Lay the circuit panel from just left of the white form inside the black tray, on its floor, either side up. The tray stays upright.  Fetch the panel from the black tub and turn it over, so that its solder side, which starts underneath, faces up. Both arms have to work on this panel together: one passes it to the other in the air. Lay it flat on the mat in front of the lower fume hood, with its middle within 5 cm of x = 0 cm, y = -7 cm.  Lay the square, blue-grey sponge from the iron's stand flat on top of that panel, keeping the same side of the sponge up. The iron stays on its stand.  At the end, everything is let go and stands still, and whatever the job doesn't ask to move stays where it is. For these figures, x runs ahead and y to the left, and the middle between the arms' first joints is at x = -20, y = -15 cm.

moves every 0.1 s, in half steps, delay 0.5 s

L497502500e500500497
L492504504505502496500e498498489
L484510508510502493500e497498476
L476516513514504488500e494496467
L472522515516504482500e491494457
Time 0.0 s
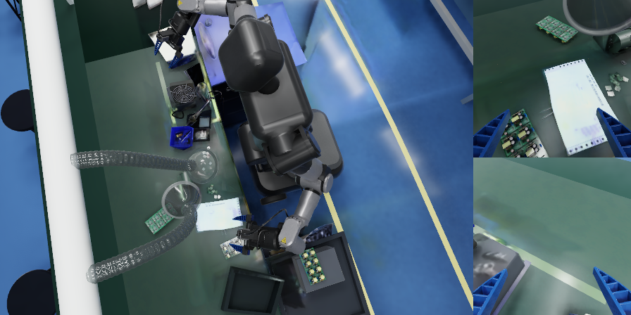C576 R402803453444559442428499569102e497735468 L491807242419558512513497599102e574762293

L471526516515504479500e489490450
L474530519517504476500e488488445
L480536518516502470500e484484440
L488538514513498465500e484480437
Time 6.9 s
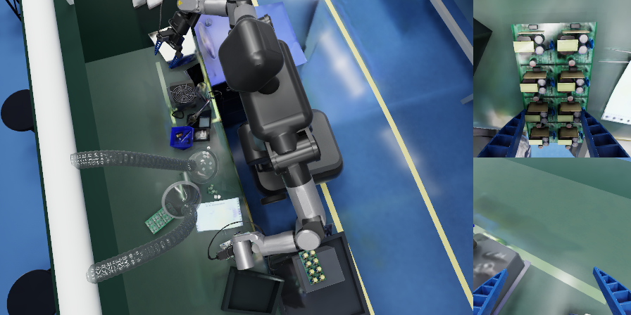C576 R402803453444559442428499569102e497735468 L503833226500600500458500591062e558735245

hold
hold
hold
L496498495e498500499
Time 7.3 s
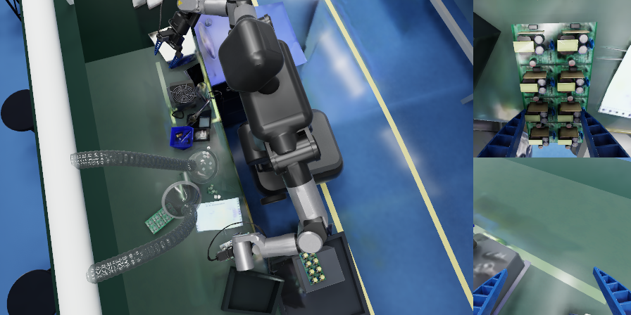C576 R402803453444559442428499569102e497735468 L503830226500600500458500591062e558732243

L492498480496504502490e497504500
L487498456491510506490e498506503
L484496437487512508490e498508503
L485494421484514508490e497510505
L489492409481518509490e497514505
L496490402479520505490e495514507
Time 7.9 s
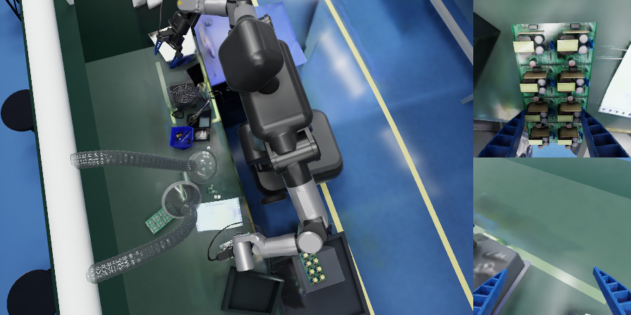C576 R402803453444559442428499569102e497735468 L503830224500600499459501591062e558732243

L507488397478520504490e495516507
L514488397477520501490e495516507
L527490399478518497490e495516507
L534492407479518495490e495516507
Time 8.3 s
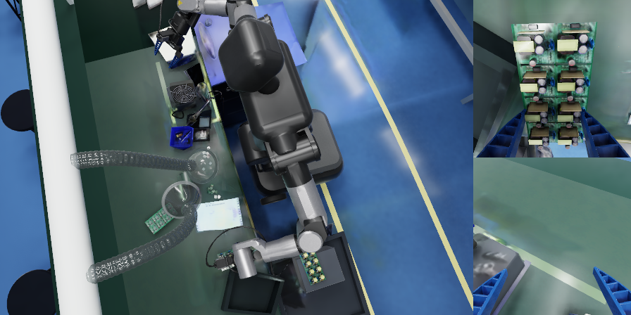C576 R402803453444559442428499569102e497735468 L500829208493599488471509595062e558734244

L542492417480518493490e497514508
L548496429483516490490e497514508
L548500439485514490490e495514507
L546502452490512490490e494512505
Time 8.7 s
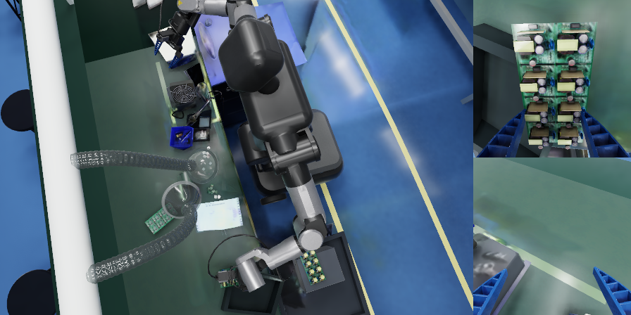C576 R402803453444559442428499569102e497735468 L503827187490596473487525596062e557737245

L540504465493510490490e495508504
L530504475493506493490e496506502
L516502487e498504503
L508502496e499502502
